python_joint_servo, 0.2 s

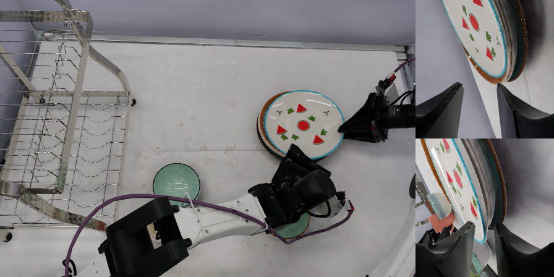R joints -21 136 108 -65 -52 -3, 430 -327 70, 25 75 -62, -21 -58 -79, 25. L joints -67 129 96 -5 -32 68, 336 -174 108, 75 -40 -53, -46 26 -85, 40. Camera -9 25 908, 43 0 -90, 3 -100 1
right.servo_j([-0.358, 2.369, 1.876, -1.140, -0.902, -0.045])
right.gripper.move(0.025)
left.servo_j([-1.163, 2.255, 1.668, -0.083, -0.550, 1.190])
left.gripper.move(0.040)

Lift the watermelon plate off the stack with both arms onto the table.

right.servo_j([-0.354, 2.358, 1.859, -1.118, -0.903, -0.040])
right.gripper.move(0.026)
